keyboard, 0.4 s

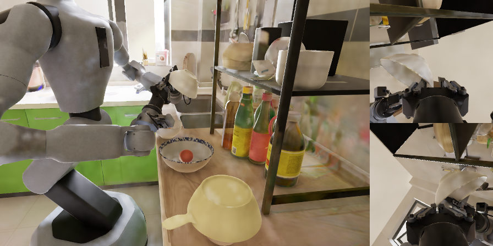R -58 120 833, 27 -57 78, 44 79 42, 5. L -33 106 875, 8 -54 -84, -25 -83 50, 31. Camera 392, 0 35 94, 100 -1 0

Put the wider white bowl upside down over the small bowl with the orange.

R> r1 x5 L> a9 f28 w33
